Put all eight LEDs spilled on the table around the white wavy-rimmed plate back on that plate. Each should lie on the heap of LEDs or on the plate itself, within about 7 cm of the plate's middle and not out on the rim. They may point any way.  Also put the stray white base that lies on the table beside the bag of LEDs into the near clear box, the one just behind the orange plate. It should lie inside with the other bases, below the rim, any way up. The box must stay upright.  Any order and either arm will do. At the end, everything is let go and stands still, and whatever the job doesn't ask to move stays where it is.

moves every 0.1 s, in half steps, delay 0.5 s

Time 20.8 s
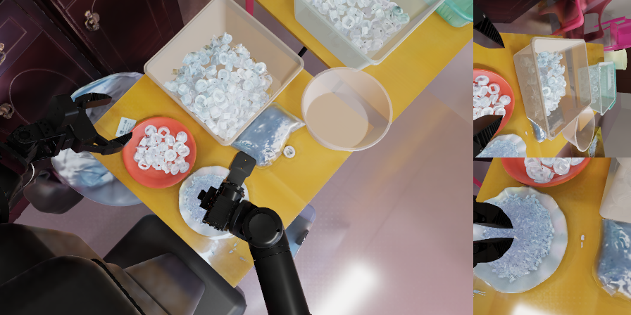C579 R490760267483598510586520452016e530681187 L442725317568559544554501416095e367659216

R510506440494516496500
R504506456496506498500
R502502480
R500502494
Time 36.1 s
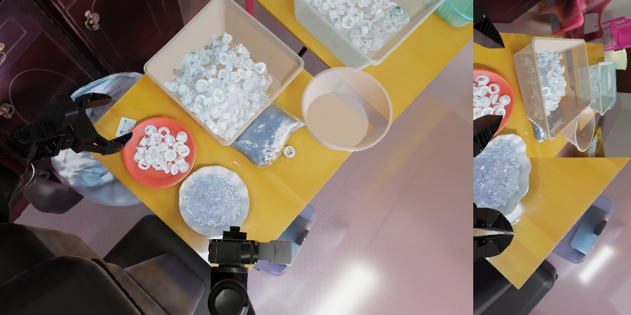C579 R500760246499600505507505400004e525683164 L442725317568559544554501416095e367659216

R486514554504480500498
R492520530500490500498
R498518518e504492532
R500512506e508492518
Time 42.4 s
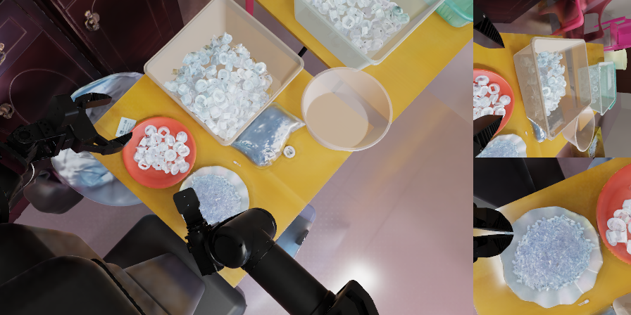C579 R487758253494599514591500541004e546667201 L442725317568559544554501416095e367659216

R498512506
R498504502
hold
hold
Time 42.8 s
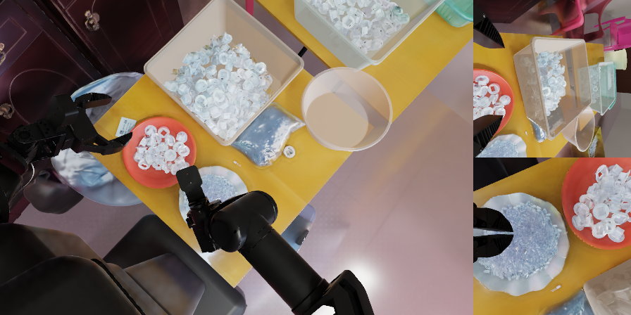C579 R486761265492598520593500537004e543668205 L442725317568559544554501416095e367659216

hold
hold
hold
R500500502500500500514
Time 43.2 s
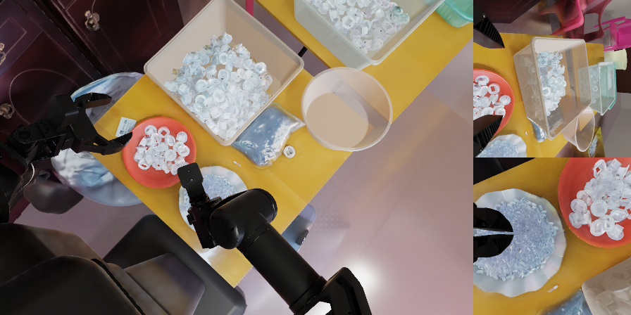C579 R485762266492598520593500537004e542668206 L442725317568559544554501416095e367659216

R500500500500500500509
R506484506500496500510
R510468512502494500505
R538464546510476504511
R562470570514460508509
R590484588518450506506
R588500590518442510500
R586516572514452506500
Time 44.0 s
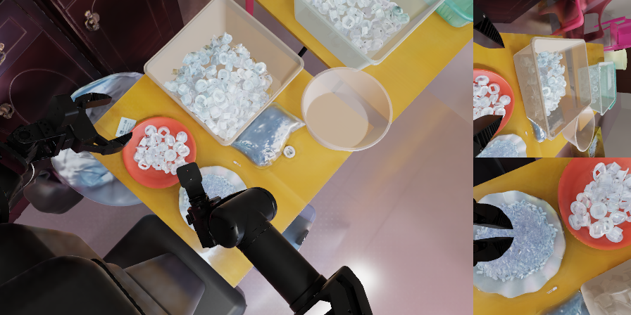C579 R486759267491598520592500539014e544665207 L442725317568559544554501416095e367659216

R582522560510464504500e500488510
R548524536504482502500e488512504
R526524520500498500500
R502512510
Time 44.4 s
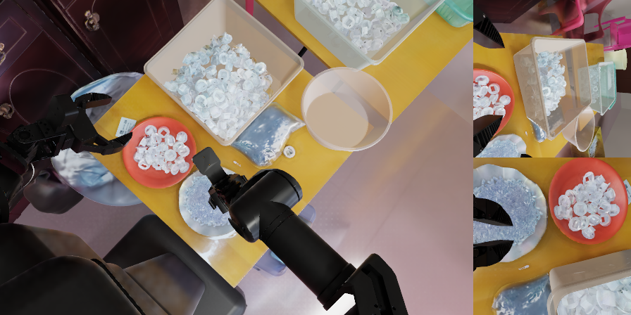C579 R497756283473593525572502570022e551654212 L442725317568559544554501416095e367659216

R504504504
hold
hold
hold
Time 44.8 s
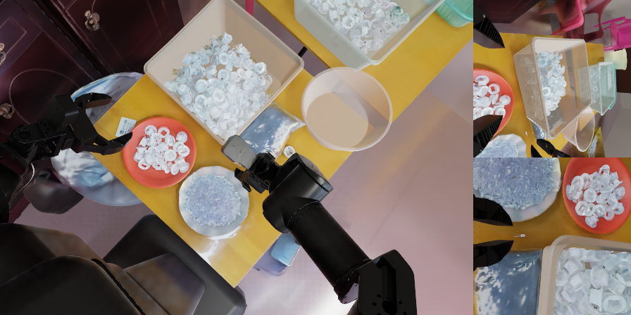C579 R508760292468591524560500580023e552651214 L442725317568559544554501416095e367659216

R490512504500504502489
R482522510500510502489
R476530516500514500492
R478534518500516500500
R482532514500510502500
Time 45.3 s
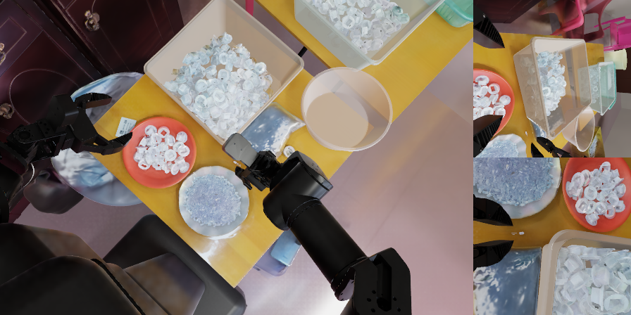C579 R509761293468591524560500580023e550652216 L442725317568559544554501416095e367659216

R488530510
R494522506e476524498
R496514502e482520494
R496508500
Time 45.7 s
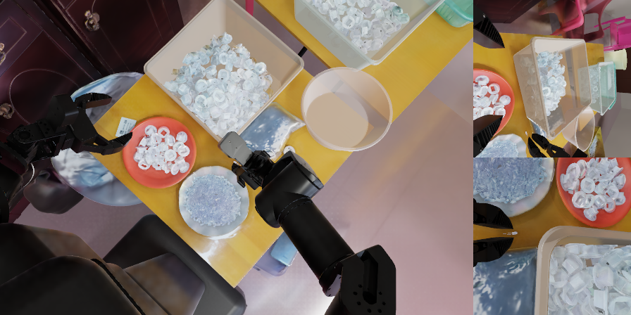C579 R504766296469591527566500575013e545656217 L442725317568559544554501416095e367659216

R500500500500500500500
R500500500
hold
R504500502
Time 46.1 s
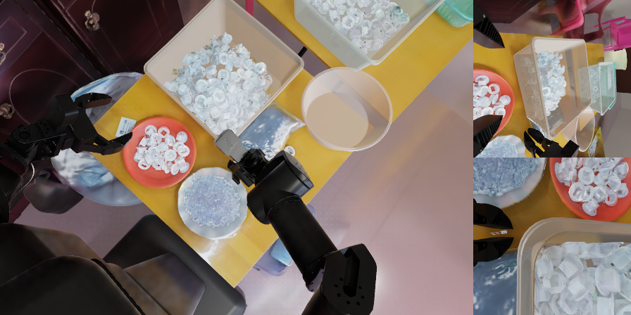C579 R503770297469591527566500575012e540660218 L442725317568559544554501416095e367659216

R504500502
R504500502
R504500502500502498488
R504500500500502498488
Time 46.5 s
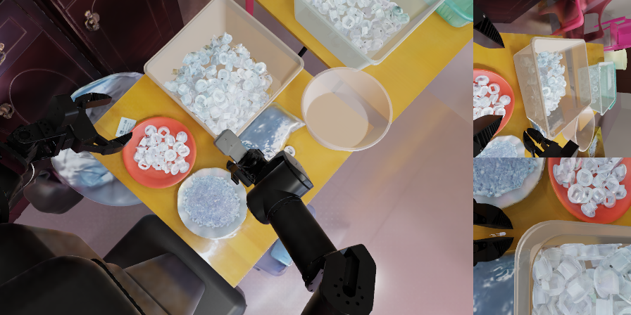C579 R502770297468591527566500575012e540660218 L442725317568559544554501416095e367659216

R504500500500500500494
R504500500
R506502500
hold
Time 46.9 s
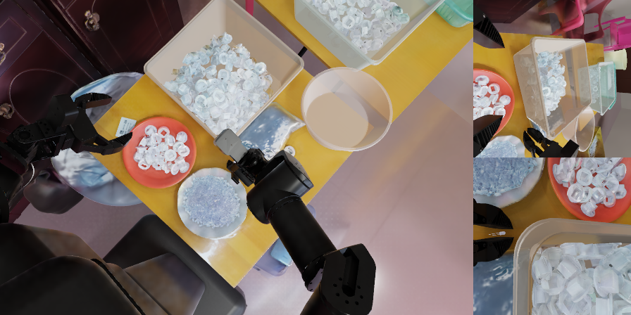C579 R502770297469591527566500575007e540660218 L442725317568559544554501416095e367659216

hold
hold
hold
hold
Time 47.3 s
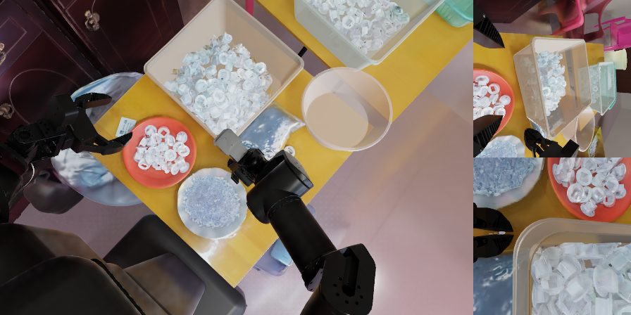C579 R502770298468591527566501575004e540660218 L442725317568559544554501416095e367659216

R504488496
R506474494500502498497
R496448484500504498497
R484428472498506496497
R468434448496508496497
R450446432496510496497e520516454
R444474426494510496497e502536454
R438492432496508500497
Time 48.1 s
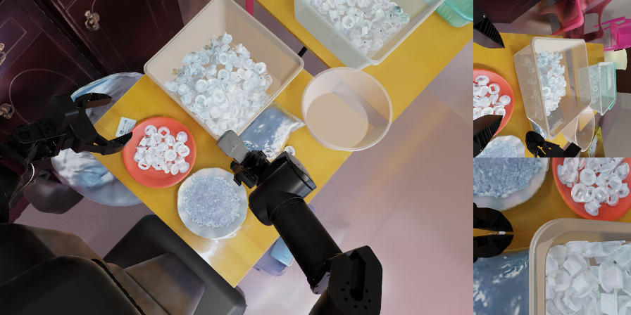C579 R504768295471592527568500573004e544659216 L442725317568559544554501416095e367659216

R456512452496506500497
R472526466
R482524486
R490522494
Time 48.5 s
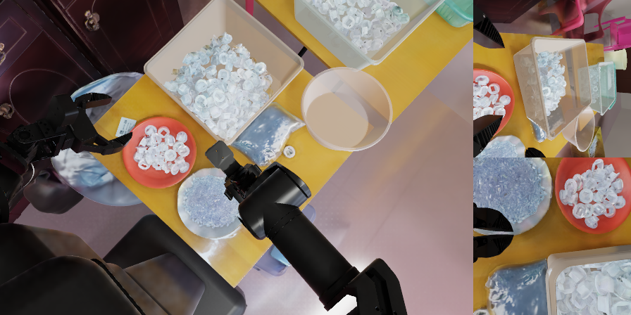C579 R501757283479594525574498568004e550658209 L442725317568559544554501416095e367659216

R494510500
R492502500
R490498502
R492498502
